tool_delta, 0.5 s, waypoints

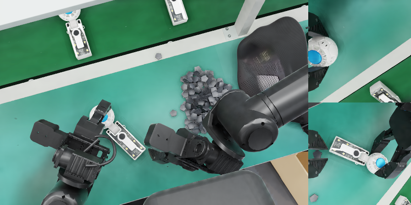R 6 982 62, -46 88 9, 34 8 94, 18. L -137 1011 141, 11 89 44, 39 -44 81, 58. Camera 1043, 0 98 18, 100 0 0

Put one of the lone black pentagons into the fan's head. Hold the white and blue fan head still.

R555531515511564503493 L500500500500500500460
